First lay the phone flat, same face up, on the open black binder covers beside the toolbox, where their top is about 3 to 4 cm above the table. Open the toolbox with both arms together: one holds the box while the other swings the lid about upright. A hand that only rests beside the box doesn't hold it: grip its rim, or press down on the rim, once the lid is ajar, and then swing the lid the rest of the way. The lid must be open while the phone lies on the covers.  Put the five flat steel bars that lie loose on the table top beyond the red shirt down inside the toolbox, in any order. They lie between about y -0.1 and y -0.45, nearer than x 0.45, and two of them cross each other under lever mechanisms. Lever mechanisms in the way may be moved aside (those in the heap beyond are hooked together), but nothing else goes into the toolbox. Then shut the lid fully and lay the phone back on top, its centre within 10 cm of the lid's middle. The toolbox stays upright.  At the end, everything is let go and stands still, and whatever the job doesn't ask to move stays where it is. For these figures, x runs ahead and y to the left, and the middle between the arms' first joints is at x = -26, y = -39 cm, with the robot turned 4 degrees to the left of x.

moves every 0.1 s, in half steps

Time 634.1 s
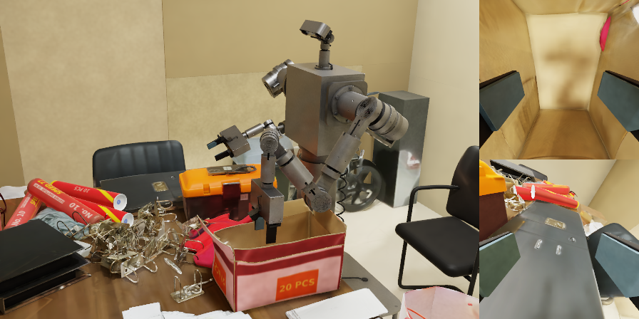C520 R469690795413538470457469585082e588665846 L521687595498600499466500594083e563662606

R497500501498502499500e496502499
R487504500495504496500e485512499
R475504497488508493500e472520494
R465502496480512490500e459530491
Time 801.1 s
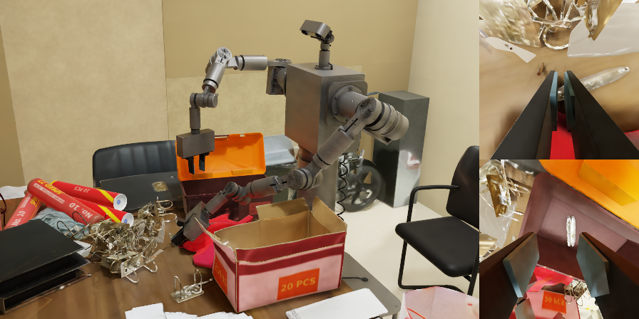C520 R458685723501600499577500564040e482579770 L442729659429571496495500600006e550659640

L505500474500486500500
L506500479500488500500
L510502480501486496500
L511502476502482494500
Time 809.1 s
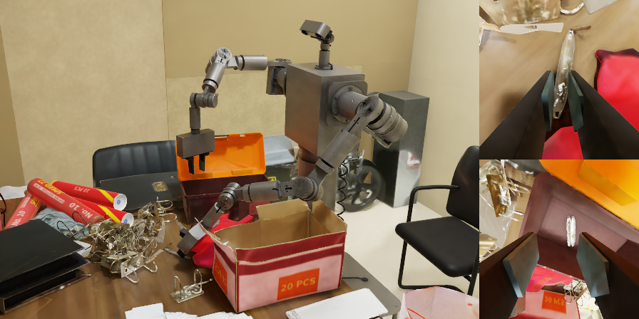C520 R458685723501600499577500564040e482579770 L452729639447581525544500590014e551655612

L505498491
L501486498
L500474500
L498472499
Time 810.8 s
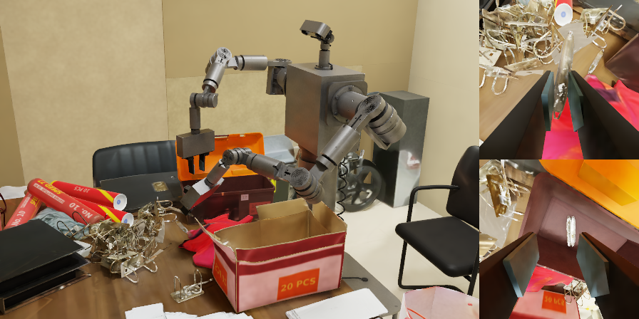C520 R458685723501600499577500564040e482579770 L455692656446579529548500588014e548644601

L553430554500506500490e493462474
L549452540500504500490e495470479
L532474523e498482489
L511492506e499492497
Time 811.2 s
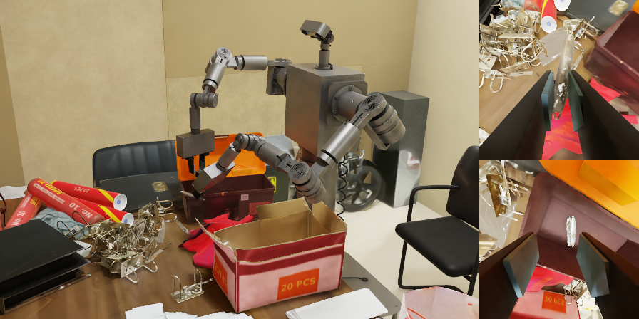C520 R458685723501600499577500564040e482579770 L464683663447579531550500587014e547639598

hold
hold
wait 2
L498506523500504500490e494506517
L490524578502510501490e483526558
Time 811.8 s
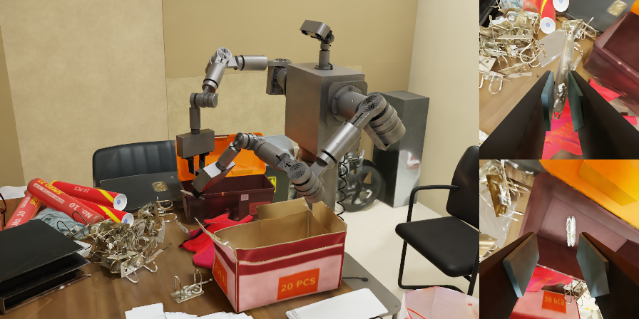C520 R458685723501600499577500564040e482579770 L463683664447579531550500586014e547639599

L490540641505514504490e478548605
L499540685506518507490e483558637
L510530698508520507490e492548647
L516512670509516505490e501530624
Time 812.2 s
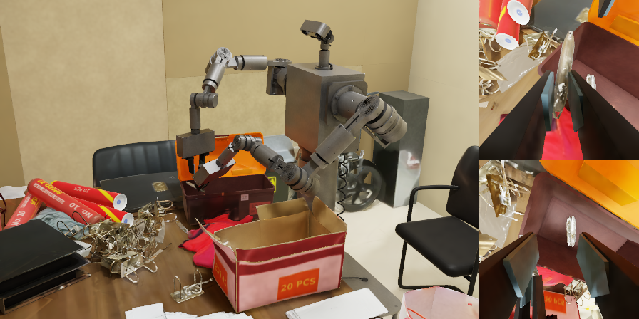C520 R458685723501600499577500564040e482579770 L463691704448574542562499579014e544650627

L515504610506510502490e502514582
L507502543e501502530
L502500507
hold
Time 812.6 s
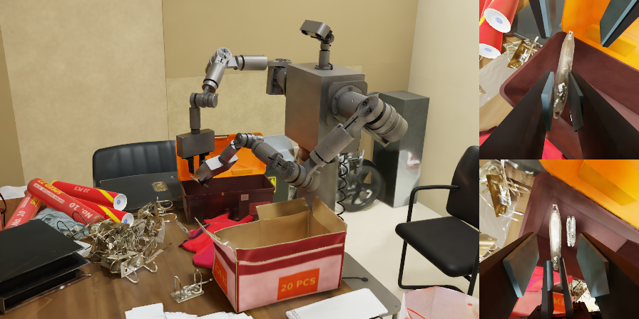C520 R458685723501600499577500564040e482579770 L465691714449573545565498576014e544651636

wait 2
R500522496e498518493
R503564486e493552485
R507572488e491560484
R507538494e496530492
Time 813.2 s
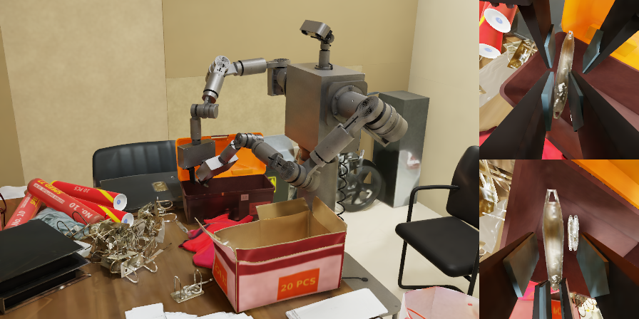C520 R459695721501600500577499564040e481587768 L465691714449573545565498576014e544651636

R503508499
hold
hold
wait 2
R500500500500500500460
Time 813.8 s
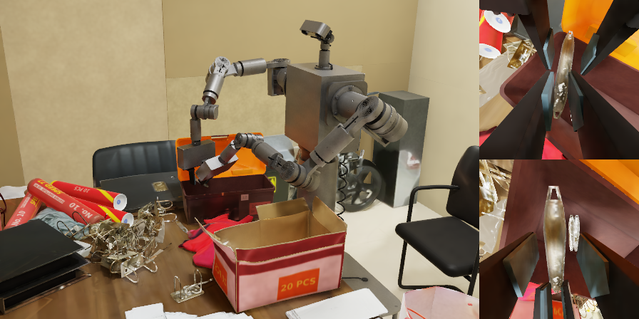C520 R459696721501600500577499564033e481588767 L465691714449573545565498576014e544651636

R500500500500500500460
R500500500500500500476
R500500500500500500487
R500500500500500500487
R500500500500500500487
L500500500500500500520
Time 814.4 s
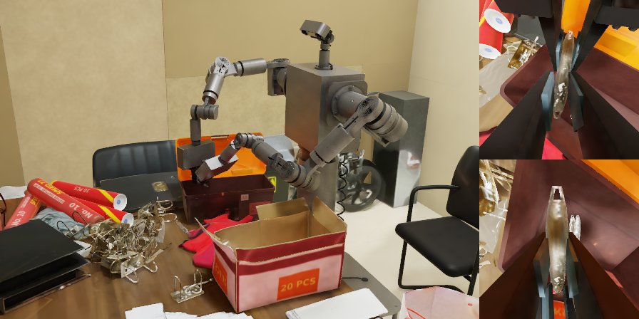C520 R458696721501600499577500564014e481588767 L465691714449573545565499576014e544651636

L500500500500500500520
L499500502500500500512
hold
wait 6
L502494484498498499500e498498489
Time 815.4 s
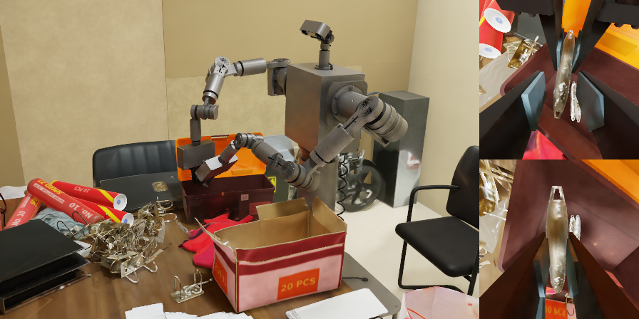C520 R458696721501600499577500564014e481588767 L465692713449574544565499576033e544651634

L509478446496492494500e492486459
L518462406492488488500e488470429
L525452386489488489500e487458414
L529452393488488491500e491458420
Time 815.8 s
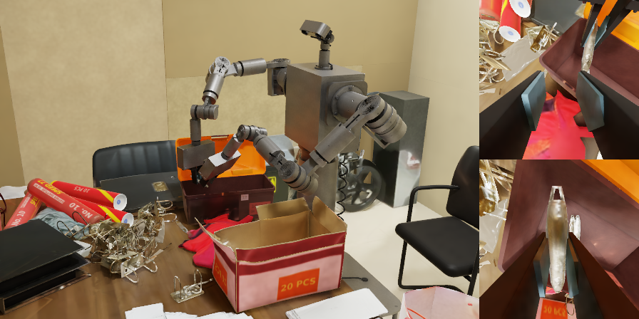C520 R458696721501600499577500564014e481588767 L469685696452580536559499581033e542647623

L519468430492492493500e494468449
L509484471e496482477
L500496494
hold
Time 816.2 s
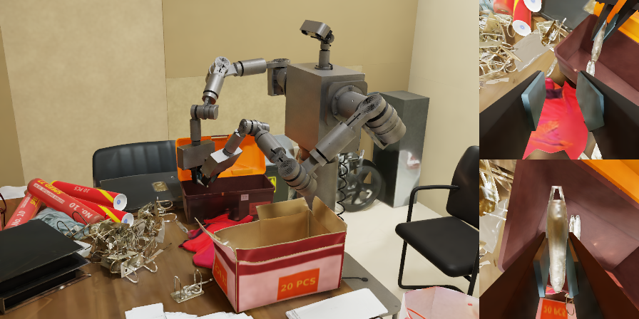C520 R458696721501600499577500564014e481588767 L471680687453582532555500583033e542642616

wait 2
R501516503502500501490e498510499
R508554512503500503490e492538499
R523598517503498503490e484568503
R544624519504496500490e485590505
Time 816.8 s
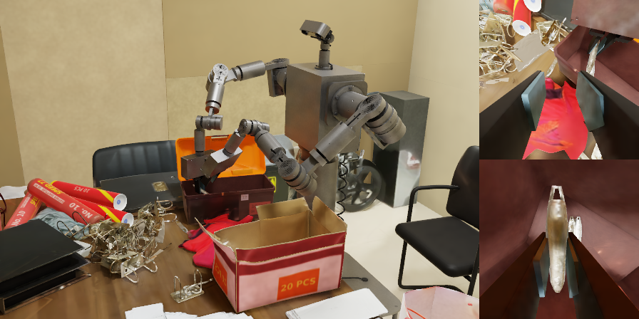C520 R461706722498600501576501565014e480595767 L471680687453582532555500583033e542642616

R562626512501494498490e489596507
R566606505495494496490e495582509
R548564503498496495490e498550506
R521526501e502522501
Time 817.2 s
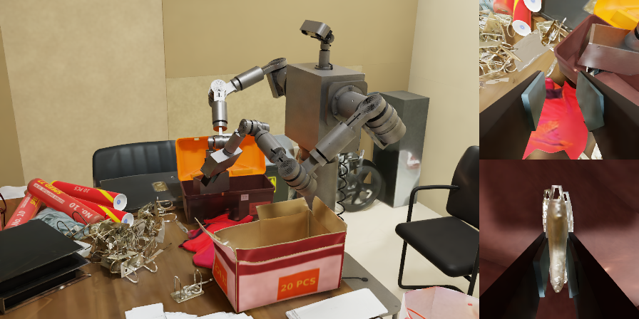C520 R473728724501600500574500568014e478611769 L471680687453582532555500583033e542642616

R504504500
hold
hold
hold
hold
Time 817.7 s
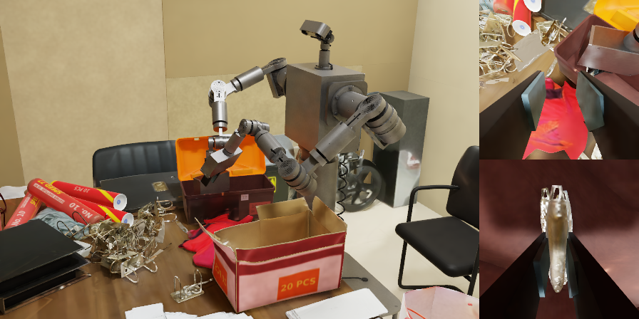C520 R473728724501600500574500568014e478612769 L471680687453582532555500583033e542642616

R500500500500500500527
R500500500500500500527
R500500500500500500518
hold
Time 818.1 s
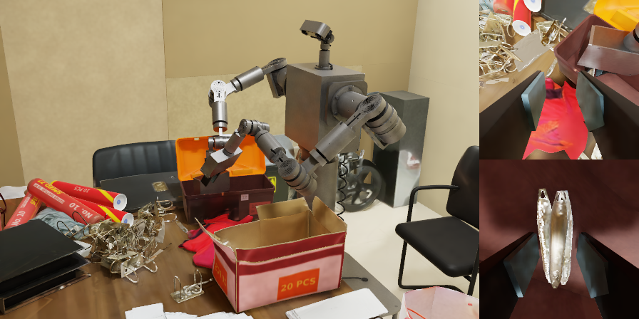C520 R473728724501600500574500568040e478612769 L471680687453582532555500583033e542642616

hold
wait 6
R492490499e499490502
R471460502501502503500e498466499
R452422503503504503500e499436497
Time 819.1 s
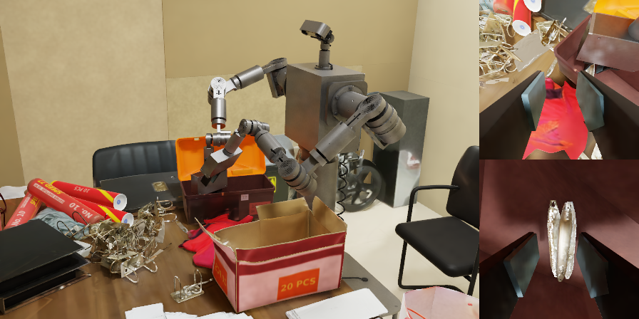C520 R469722724500600501574500567040e478606768 L471680687453582532555500583033e542642616

R444392501505506504500e505416498
R445370494501506503500e511402498
R459366489e516400502
R474374484496502500500e520410503
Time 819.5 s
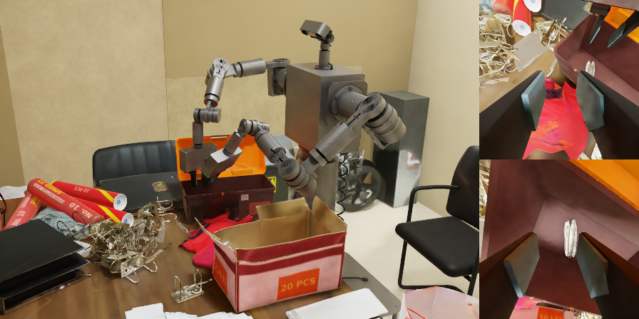C520 R460699724499600502576499565040e480589768 L471680687453582532555500583033e542642616

R486398486494500500500e519428505
R495438490e514456503
R497474497e506484500
R498496499
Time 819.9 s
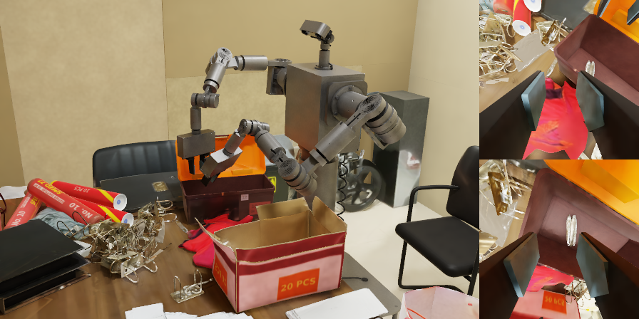C520 R458685721500600499576501565040e483579769 L471680687453582532555500583033e542642616

hold
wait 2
L495502502501500503500e502504501
L481510506504498506500e504508501
L462522509508498507500e506512502
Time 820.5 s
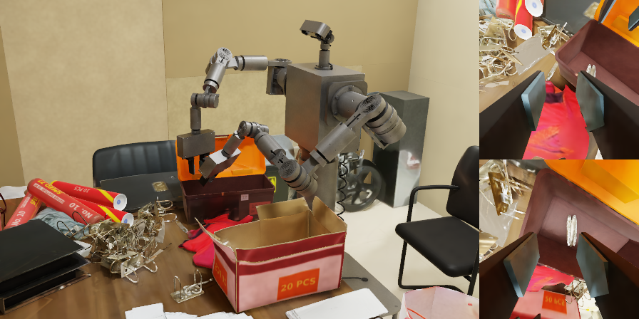C520 R458685721500600499576501565040e483579769 L468681688450580534555499584033e542644617

L448532508511498511500e506512502
L441536504512498515500e508516501
L442540500510500514500e509518503
L448540496508500514500e507516503
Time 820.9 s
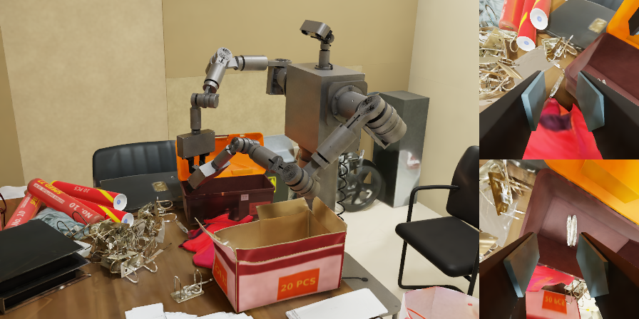C520 R458685721500600499576501565040e483579769 L455689689441571540554498584033e544647617

L457536495505500515500e507514503
L470530493504502512500e508512501
L484518496502502505500e504506500
L494508498e500500500
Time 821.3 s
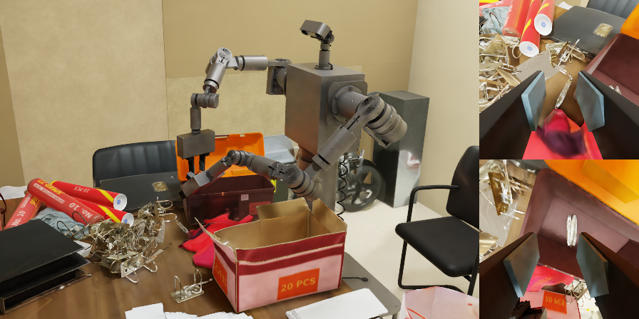C520 R458685721500600499576501565040e483579769 L450694688437565542555500583033e545649618

hold
hold
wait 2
L494508500501500503500e504508508
L479532499502500505500e510524525
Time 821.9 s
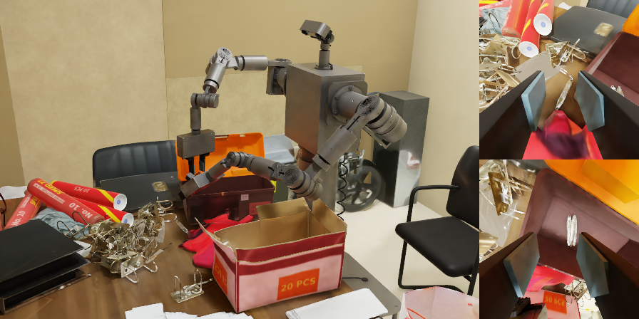C520 R458685721500600499576501565040e483579769 L448696688436564542556501583033e546651620

L472566496503498503500e516536549
L480598497504498501500e523544564
L499614502e527542565
L519612507e525534558
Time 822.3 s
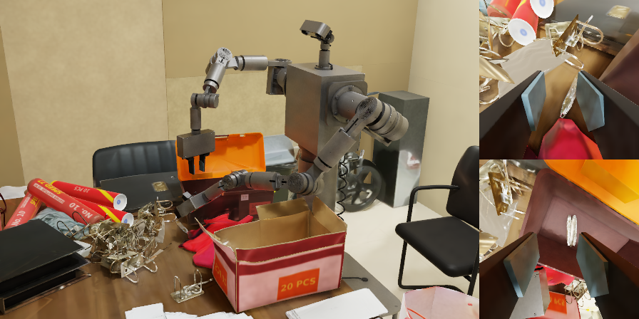C520 R458685721500600499576501565040e483579769 L445716687435562543556501583033e550659631

L522576508e518522537
L511532504e507508515
L502506501
hold
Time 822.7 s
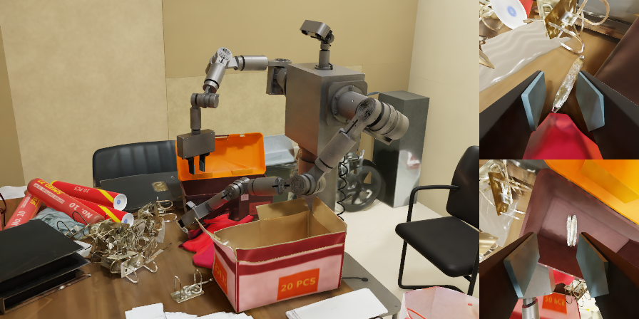C520 R458685721500600499576501565040e483579769 L448723688435563543555500583033e552661635

hold
hold
L501512498498500499474
L501524496498500499474
L501514498500500500488
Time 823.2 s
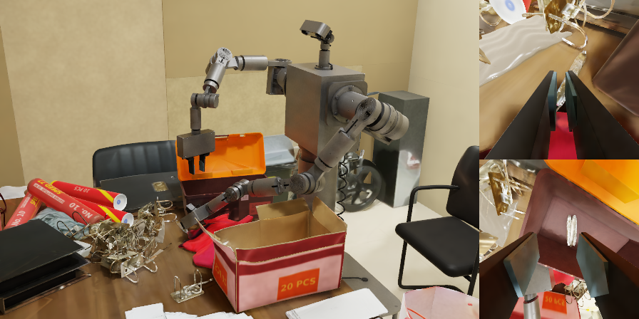C520 R458685721500600499576501565040e483579769 L448726688435563543555500583008e552661636

L500510500
L500516500
L500514500
L500510500
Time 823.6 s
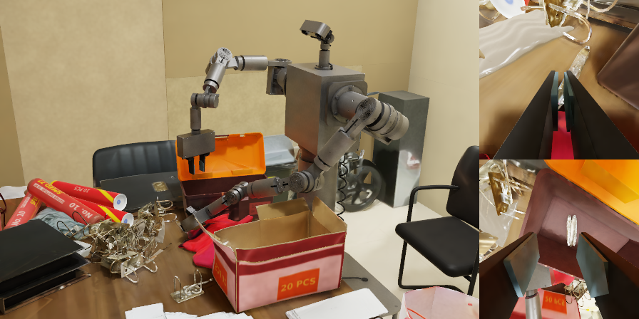C520 R458685721500600499576501565040e483579769 L448728688435563543555500584005e551660637

L500508500
L500506500
L496504488498496495500
L492502476495490492500
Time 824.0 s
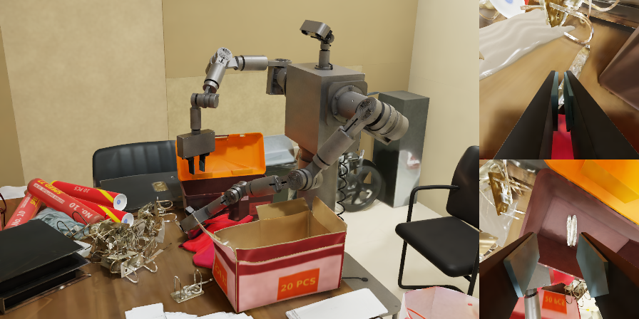C520 R458685721500600499576501565040e483579769 L447728687435565541554500584005e550658638

L493500474495488492500
L493500474495488492500
L493500478496490492500
L495500479500492496500
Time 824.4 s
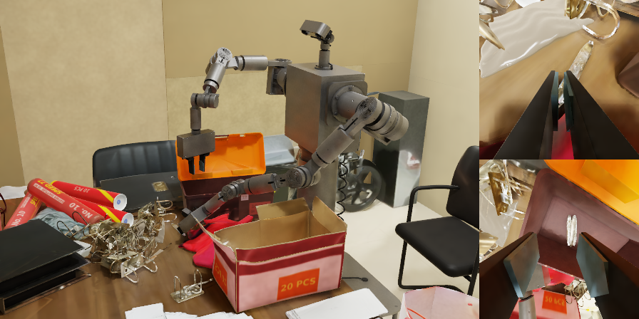C520 R458685721500600499576501565040e483579769 L445729681436569533547500588005e549657639

L495500475499492497500
L493502472497492497500
L493500472498492495500e490488486
L493500472500492496500e489488483
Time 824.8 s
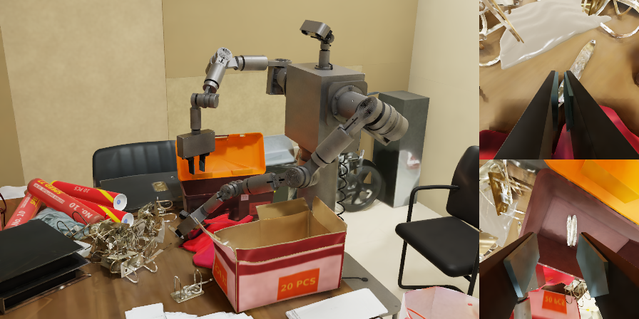C520 R458685721500600499576501565040e483579769 L444729676436572529541500591005e548656638

L496500482
L498500482498498499500
L498502476499496497500
L498502471499494497500
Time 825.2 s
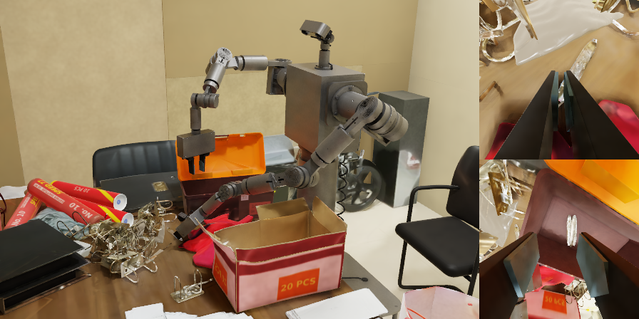C520 R458685721500600499576501565040e483579769 L443729671437573526539500592005e547655636

L496500471
L496500471499496497500
L497500480
L501500481500496500500
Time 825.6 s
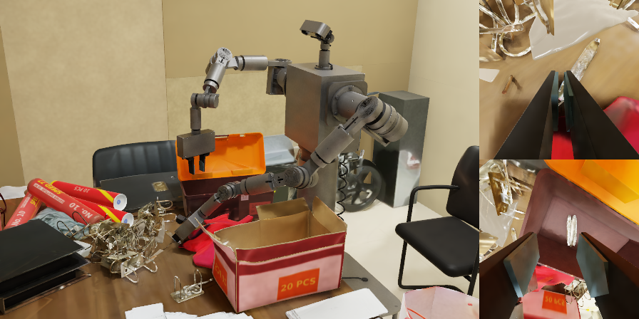C520 R458685721500600499576501565040e483579769 L443729666437574524536500593005e547655634

L501500475501496498500
L502502473499496497500
L500502470
L502502471499496497500
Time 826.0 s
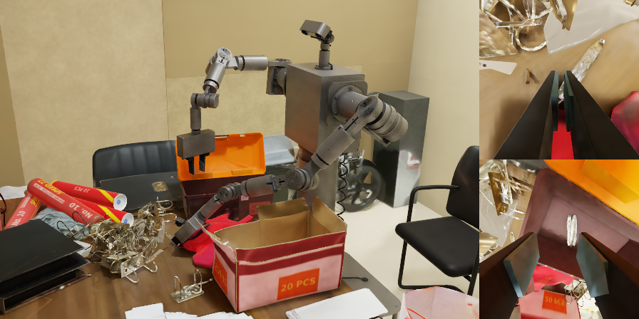C520 R458685721500600499576501565040e483579769 L443729661437575522533500594005e547655631

L501500481
L504500482500496496500
L509502476497494490500
L510502474497492490500
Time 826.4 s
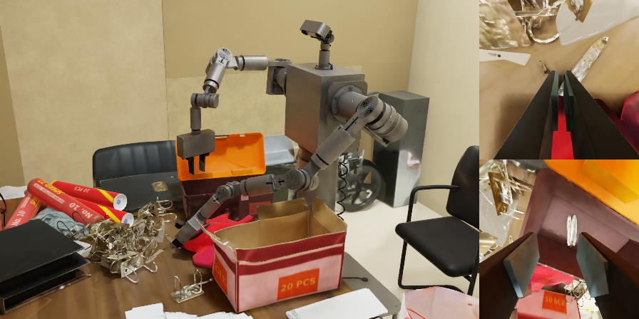C520 R458685721500600499576501565040e483579769 L444729656440578519530500595005e547654629

L510500472497492490500
L510500474497492490500
L510500474497490490500
L514502473497488490500
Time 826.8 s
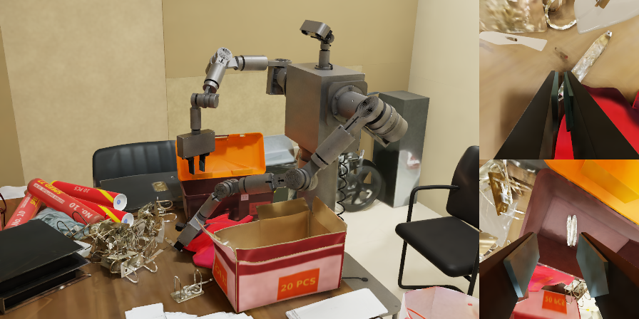C520 R458685721500600499576501565040e483579769 L446729651444582514524500597005e547654628

L514502473497488490500
L513500477500490489500
L510500480499492491500
L510500478498490493500
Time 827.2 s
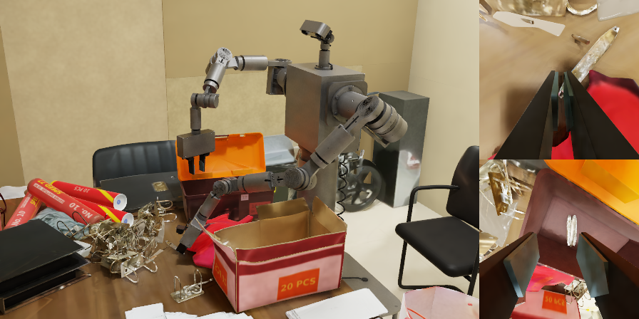C520 R458685721500600499576501565040e483579769 L449730645450587508516500599005e546653626

L513500477500488494500
L514502473500488496500
L514502475500490496500
L515502478500490496500e502498484
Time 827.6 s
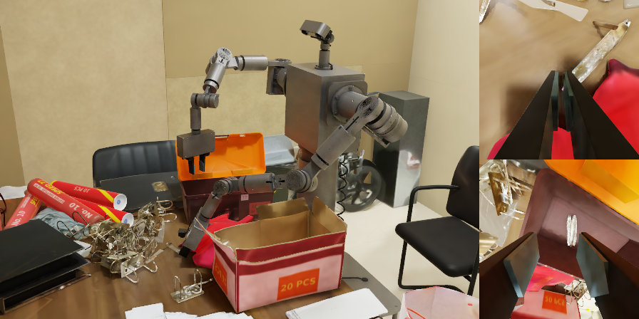C520 R458685721500600499576501565040e483579769 L453730639454589503507500600005e547654624

L510500485500492496500
L503490491
L499476497
L500474500500500500528
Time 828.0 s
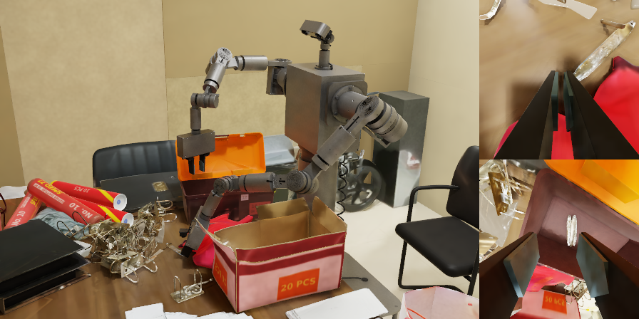C520 R458685721500600499576501565040e483579769 L454728638456590502504500600012e547653622

L500478500500500500528
L497486503500510504515
L493492506500518504500
L494496504500518504500
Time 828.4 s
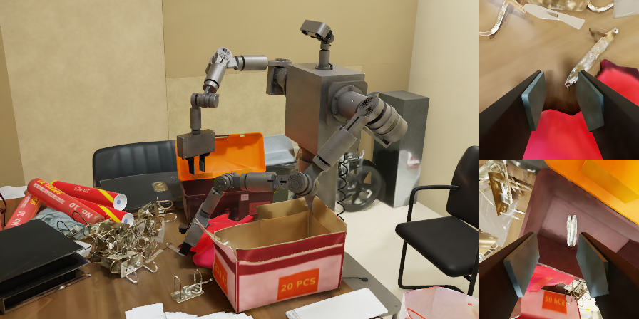C520 R458685721500600499576501565040e483579769 L453725639454588506512500599033e548653619

L497498503501510503500
L497500501499510502500
L495498502499514504500
L497496503500514504500
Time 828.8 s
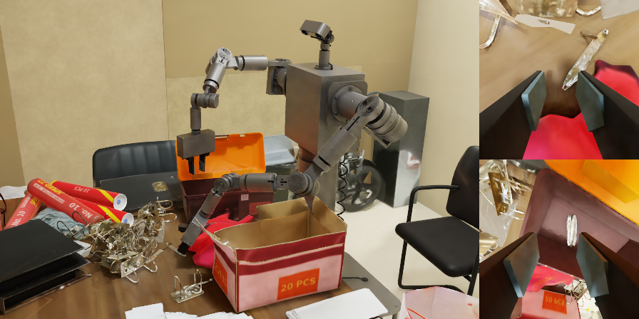C520 R458685721500600499576501565040e483579769 L452725640453587511522500598033e548653618

L497498503501514503500
L497500501501510503500
L497498501501508503500
L499500502501510503500
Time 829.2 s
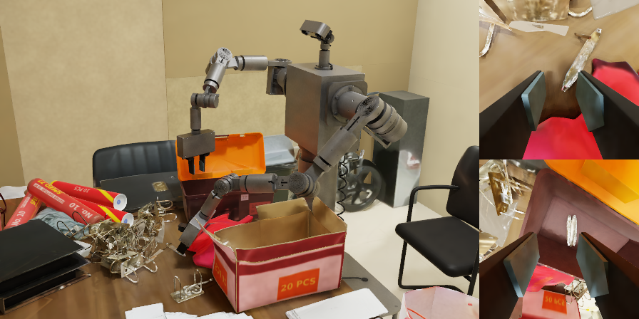C520 R458685721500600499576501565040e483579769 L452725640452586516530500595033e548652616

L497496501502512505500
L497498501502512505500
L497498503500510504500
L497498503500510504500
